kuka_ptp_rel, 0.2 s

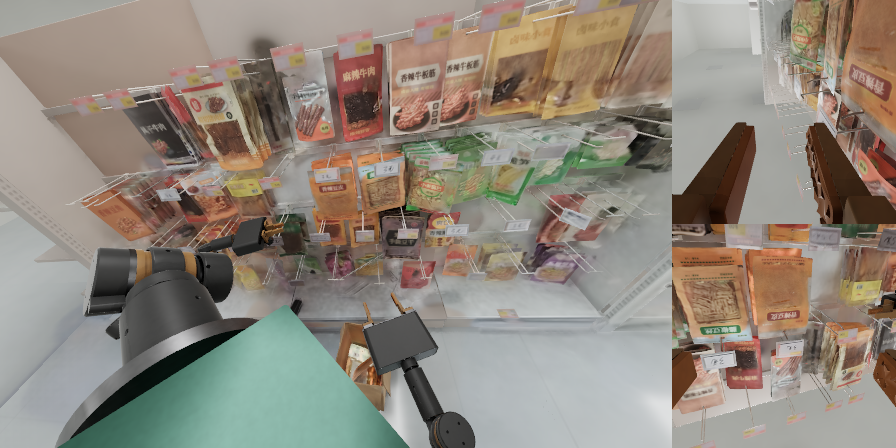R joints 111 -126 43 59 76 -9 -93, 378 270 799, 45 89 5, -89 45 -1, 72. L joints -58 -56 48 -84 28 -79 109, 331 668 886, 80 -59 9, 59 81 0, 20. Base. Head 49 43. Camera 126 40 1356, 45 64 -62, 73 -66 -16

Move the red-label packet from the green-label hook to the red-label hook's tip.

END
